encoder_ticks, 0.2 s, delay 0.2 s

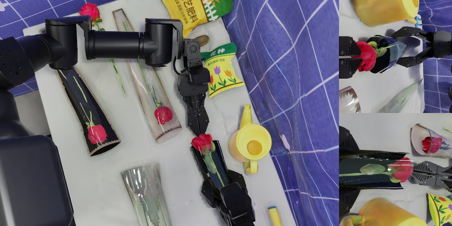R joints -18 -36 26 -106 10 30 81, 419 -96 21, -4 61 -79, 100 6 0, 64. L joints -24 30 -27 -79 7 1 -80, 411 50 27, -11 -88 -47, -99 13 0, 4. Camera 281 -66 1106, 6 18 -98, 95 -31 0
1848,1635,2340,841,2166,2384,2969,64,1778,2386,1742,1151,2129,2060,1140,4

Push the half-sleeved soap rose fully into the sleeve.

1848,1635,2340,841,2166,2384,2969,56,1814,2365,1739,1052,2109,2166,1222,2
